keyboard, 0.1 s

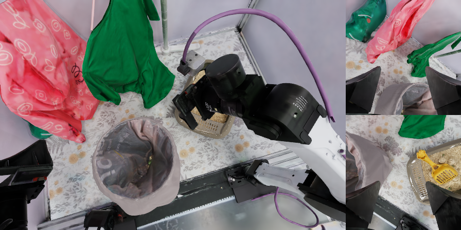R 54 443 158, -56 72 41, 67 10 74, 87. L -317 364 5, -49 28 83, 66 -51 56, 87. Camera 767, 0 96 27, 100 0 0

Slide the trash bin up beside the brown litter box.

R> a14 r2 s7 q2 l1 L> a7 r2 s1 q2 l1
